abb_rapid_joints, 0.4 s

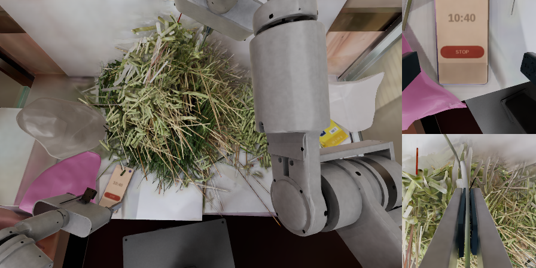R joints -19 98 103 -46 -14 81 29, 747 -275 393, 57 0 -82, -44 -84 -30, 3. L joints -99 -107 137 -94 11 96 -18, 423 133 75, 26 -14 -96, -46 -89 0, 94. Torso joints 283. Base. Camera 331 -198 776, 35 -3 -94, -17 -99 -3
T_ROB_R: MoveAbsJ [-19.2,97.9,103.1,-45.8,-14.2,80.7,28.8], vmax, fine, tool0;
T_ROB_R: g_MoveTo 3.1;
T_ROB_L: MoveAbsJ [-99.0,-107.2,137.1,-94.1,10.7,96.5,-18.2], vmax, fine, tool0;
T_ROB_L: g_MoveTo 94.0;
Set_torso [283.1];
Set_base [0.0,0.0,0.0];

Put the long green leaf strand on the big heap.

T_ROB_R: MoveAbsJ [-18.3,95.2,88.8,-38.7,2.0,66.0,9.9], vmax, fine, tool0;
T_ROB_R: g_MoveTo 0.0;
